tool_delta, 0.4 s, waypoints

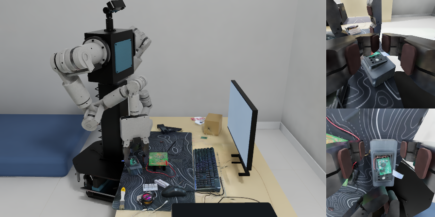R -150 892 1551, 0 100 0, -95 0 -30, 89. L -198 858 1638, -20 28 -94, -98 4 22, 20. Camera 962, 0 34 94, 100 0 0

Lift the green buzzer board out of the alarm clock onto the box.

R500504527500500500495 L497499507500500499499
